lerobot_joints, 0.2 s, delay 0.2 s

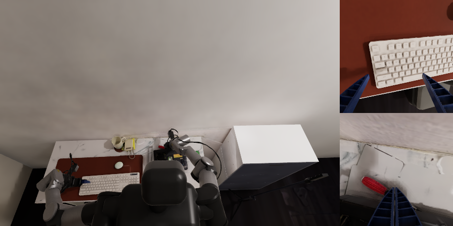R joints -53 -17 42 -46 130 -48 105, 505 -54 32, 33 29 -90, 23 -95 -22, 2. L joints 3 64 6 -57 -94 -75 -50, 218 561 87, 12 -25 -96, 0 -97 25, 102. Camera -83 -38 1406, 56 -3 -83, -4 -100 1
{"right_j1.pos": -52.6, "right_j2.pos": -17.1, "right_j3.pos": 42.2, "right_j4.pos": -45.7, "right_j5.pos": 129.8, "right_j6.pos": -48.2, "right_j7.pos": 105.3, "right_grip.pos": 2, "left_j1.pos": 3.0, "left_j2.pos": 64.2, "left_j3.pos": 6.4, "left_j4.pos": -56.7, "left_j5.pos": -93.6, "left_j6.pos": -75.0, "left_j7.pos": -49.6, "left_grip.pos": 99}

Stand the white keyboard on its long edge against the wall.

{"right_j1.pos": -48.5, "right_j2.pos": -25.7, "right_j3.pos": 41.5, "right_j4.pos": -73.6, "right_j5.pos": 130.4, "right_j6.pos": -62.9, "right_j7.pos": 119.3, "right_grip.pos": 42, "left_j1.pos": 3.0, "left_j2.pos": 64.2, "left_j3.pos": 6.4, "left_j4.pos": -56.7, "left_j5.pos": -93.6, "left_j6.pos": -75.0, "left_j7.pos": -49.6, "left_grip.pos": 100}
